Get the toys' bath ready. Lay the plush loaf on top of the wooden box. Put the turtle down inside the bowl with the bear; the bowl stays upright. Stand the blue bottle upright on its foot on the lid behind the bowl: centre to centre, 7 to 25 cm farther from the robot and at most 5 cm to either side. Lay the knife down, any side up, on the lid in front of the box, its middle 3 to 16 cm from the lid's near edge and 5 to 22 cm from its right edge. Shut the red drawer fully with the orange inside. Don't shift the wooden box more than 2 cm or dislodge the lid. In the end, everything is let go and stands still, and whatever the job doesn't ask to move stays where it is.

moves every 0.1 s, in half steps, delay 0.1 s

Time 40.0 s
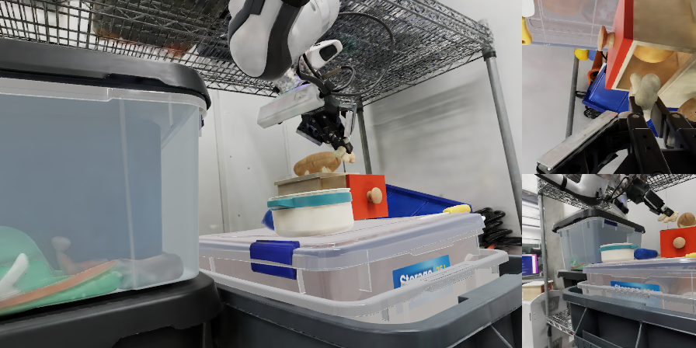C493 R545472407552569550430502571016e555433262

R451524413495464510500
R465530428493472511500
R463538422490470514500
R459540421488468515500
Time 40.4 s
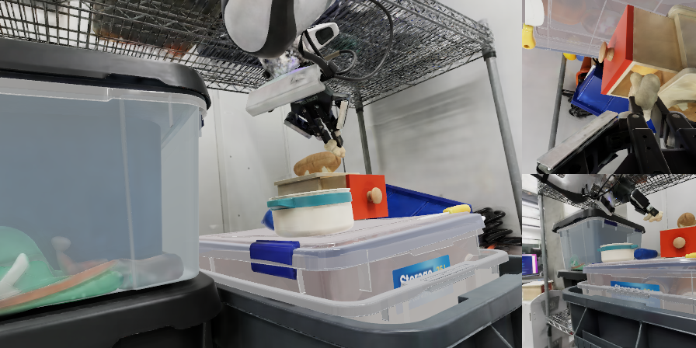C493 R538470398546569556421502562016e558425252

R451540412488464515500
R461538427488470515500
R455544423481470518500
R450550422475468520500
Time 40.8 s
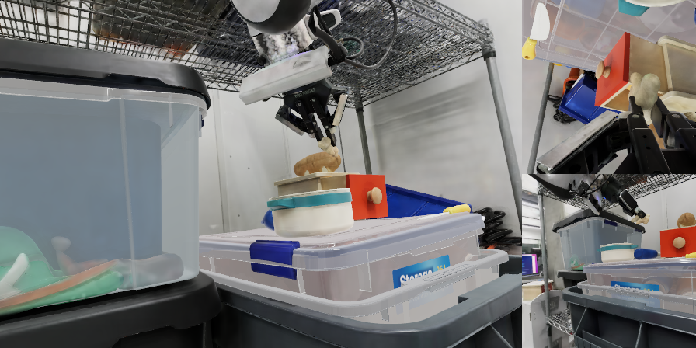C493 R533471388538572558414503552016e565419246

R453546430476470517500
R454554434469468520500
R455564435463466520500
R461588446455464523500
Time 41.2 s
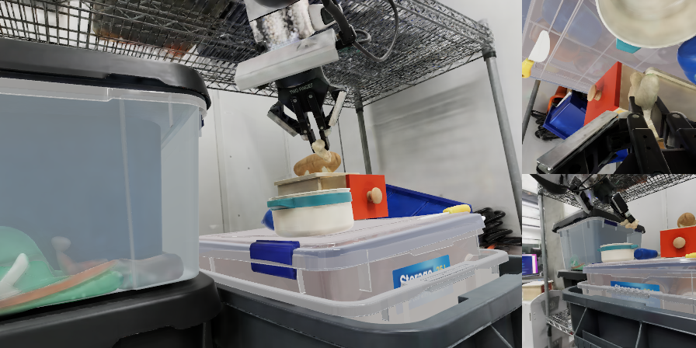C493 R528475381528579554409504540016e572415245

R467598457456468525500
R478580470464476519500
R486572480476484515500
R486566484485488512500
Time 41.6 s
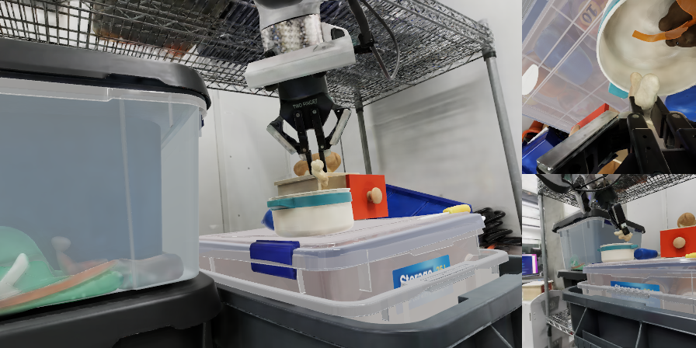C493 R525485377515590541404504527016e575415247

R484564485489492510500
R483562489493494511500
R483556494495494510500
R486550497495496510500
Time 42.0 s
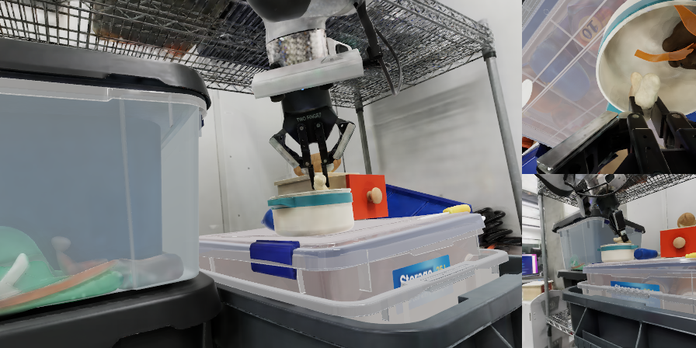C493 R525491375513592536403504523016e574415249

R488544496497496510500
R489540498497498510500
R486540497497498510500
R486540497498496511500
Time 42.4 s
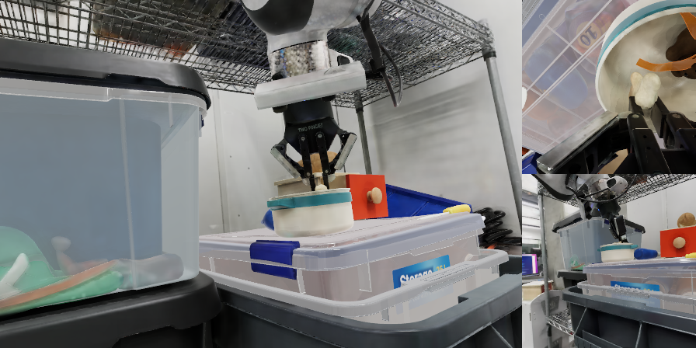C493 R525495375512593535403505522016e573416249

R486534497500498511500
R488528496499498509500
R488522496499498509500
R488520496499498509500
